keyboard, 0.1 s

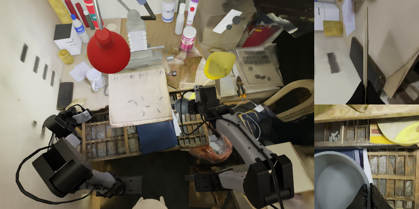R 174 741 320, -21 83 51, 98 16 16, 6. L -436 769 306, -24 45 86, 21 89 -40, 3. Camera 842, 0 92 40, 100 0 0

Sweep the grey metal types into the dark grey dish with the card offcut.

R> a5 r1 w1 q1 x6 L> d3 r12 s5 q1 l4 x3
